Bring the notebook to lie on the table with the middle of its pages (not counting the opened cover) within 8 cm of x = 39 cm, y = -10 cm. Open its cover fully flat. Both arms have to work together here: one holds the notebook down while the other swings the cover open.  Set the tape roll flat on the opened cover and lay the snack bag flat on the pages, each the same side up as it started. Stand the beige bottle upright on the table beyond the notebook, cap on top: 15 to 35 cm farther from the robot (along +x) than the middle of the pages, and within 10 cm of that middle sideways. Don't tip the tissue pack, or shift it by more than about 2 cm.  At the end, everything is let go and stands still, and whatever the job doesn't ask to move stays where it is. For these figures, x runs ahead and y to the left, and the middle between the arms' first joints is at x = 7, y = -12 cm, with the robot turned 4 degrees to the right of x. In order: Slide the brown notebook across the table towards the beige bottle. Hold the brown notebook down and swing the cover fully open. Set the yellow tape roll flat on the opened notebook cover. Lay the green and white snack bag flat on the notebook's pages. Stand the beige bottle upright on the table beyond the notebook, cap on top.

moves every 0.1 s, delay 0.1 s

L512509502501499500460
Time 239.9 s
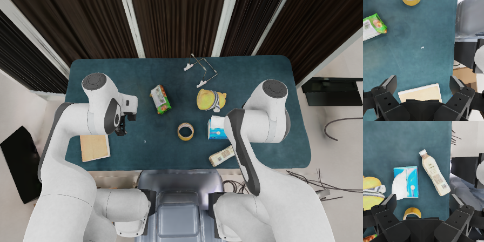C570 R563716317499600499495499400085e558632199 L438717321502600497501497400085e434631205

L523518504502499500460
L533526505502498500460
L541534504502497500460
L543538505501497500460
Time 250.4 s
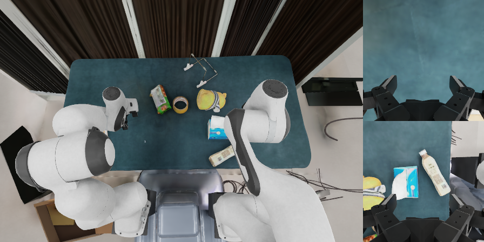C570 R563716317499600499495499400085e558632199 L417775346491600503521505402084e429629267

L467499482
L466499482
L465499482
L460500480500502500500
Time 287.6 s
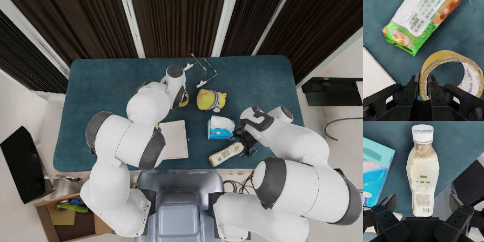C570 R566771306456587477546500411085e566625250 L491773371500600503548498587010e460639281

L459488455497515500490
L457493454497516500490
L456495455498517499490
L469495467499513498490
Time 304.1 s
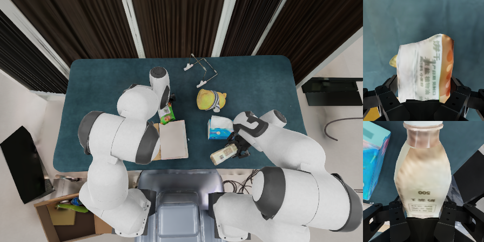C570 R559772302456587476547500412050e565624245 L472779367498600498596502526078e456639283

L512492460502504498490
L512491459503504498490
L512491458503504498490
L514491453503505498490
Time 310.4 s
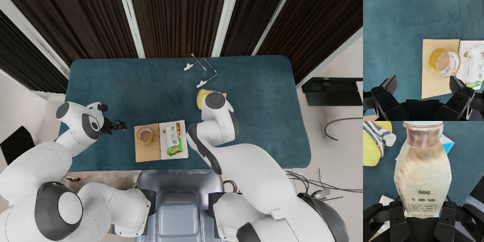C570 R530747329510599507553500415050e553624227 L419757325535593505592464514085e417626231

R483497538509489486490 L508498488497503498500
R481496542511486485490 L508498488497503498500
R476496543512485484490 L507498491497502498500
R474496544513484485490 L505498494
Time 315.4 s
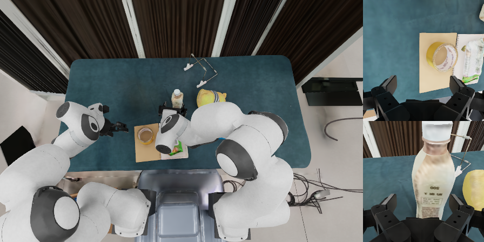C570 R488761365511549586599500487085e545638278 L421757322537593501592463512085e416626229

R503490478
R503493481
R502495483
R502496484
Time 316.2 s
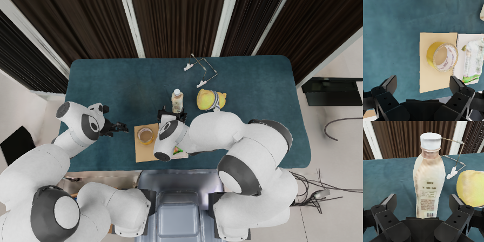C570 R488756358512548587599500487085e544633271 L421757322537593501592463512085e416626229

R502501491
R502502492
R502503493
R502503493
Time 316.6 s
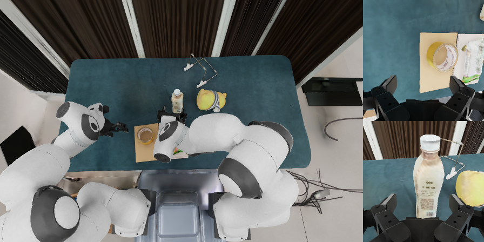C570 R488756357512548587599500487085e544633269 L421757322537593501592463512085e416626229

R501502495
R501500497
hold
hold
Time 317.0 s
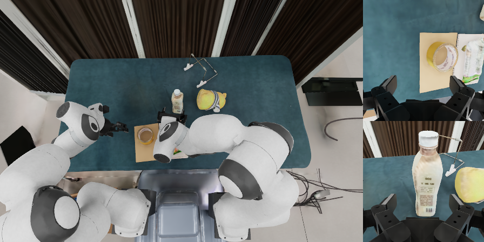C570 R488756356512550586599500486085e544632268 L421757322537593501592463512085e416626229

hold
hold
hold
hold
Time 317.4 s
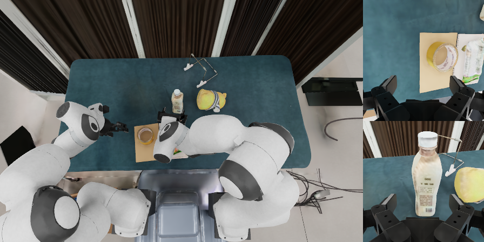C570 R488756356512550586599500485085e544632268 L421757322537593501592463512085e416626229

hold
hold
hold
hold
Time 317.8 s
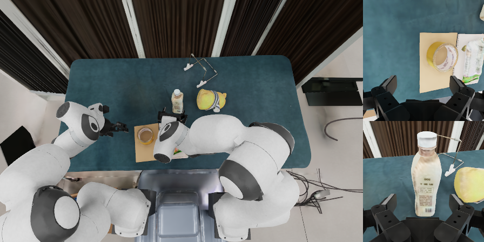C570 R488756356513550586599500485085e545632268 L421757322537593501592463512085e416626229

hold
hold
hold
hold
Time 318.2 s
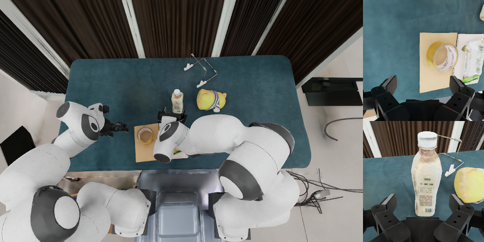C570 R488756356513550586599500486085e545632268 L421757322537593501592463512085e416626229

hold
hold
hold
hold
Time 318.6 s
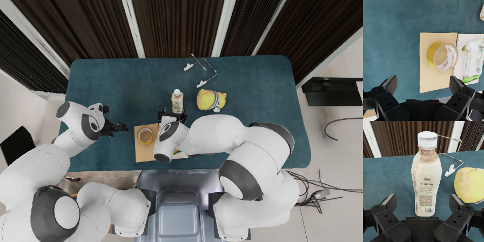C570 R488756356513550586599500486085e545632268 L421757322537593501592463512085e416626229

done
